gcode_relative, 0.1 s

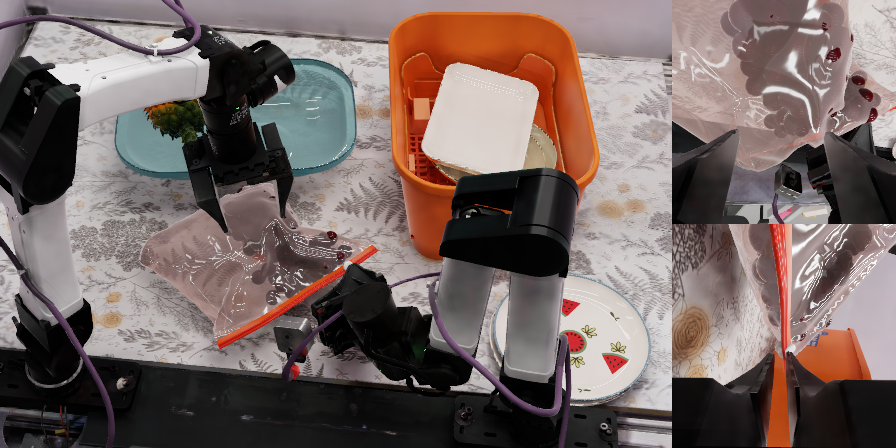R 178 -52 65, 76 58 -31, 25 18 95, 12. L 216 84 130, 7 -8 -99, 38 -92 10, 70. Camera -694 -139 1145, 66 8 -74, 12 -99 0

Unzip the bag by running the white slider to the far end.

T1 G91 G1 X0.0 Y0.0 Z0.0 A0.0 B0.0 C0.0 S7.1
T2 G91 G1 X-1.1 Y-0.2 Z0.1 A0.0 B0.0 C-0.2 S69.5
